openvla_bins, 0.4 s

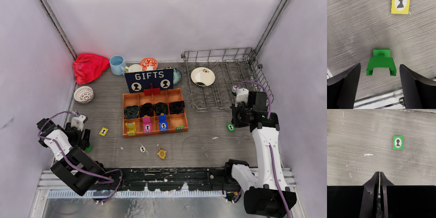R 321 53 865, -8 -8 99, 98 -17 6, 0. L -406 163 951, 18 3 98, 94 29 -18, 62. Camera 978, -2 -50 -87

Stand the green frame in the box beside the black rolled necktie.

128 128 128 128 128 128 0 128 128 128 128 127 127 176
